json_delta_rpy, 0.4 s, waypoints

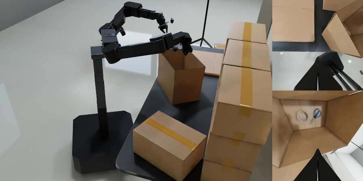R 680 -175 357, 17 32 -93, -7 95 31, 0. L 625 200 378, 36 -27 -89, -44 -89 10, 0. Base. Camera -25 -1955 1297, 14 81 -56, 98 -17 0

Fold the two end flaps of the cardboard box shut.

{"right": {"position": {"x": -1.6, "y": -48.7, "z": 4.7}, "rotation": {"roll": -0.7, "pitch": -3.0, "yaw": 5.0}}, "left": {"position": {"x": 1.3, "y": -34.0, "z": -5.7}, "rotation": {"roll": 0.1, "pitch": 0.7, "yaw": -2.0}}}
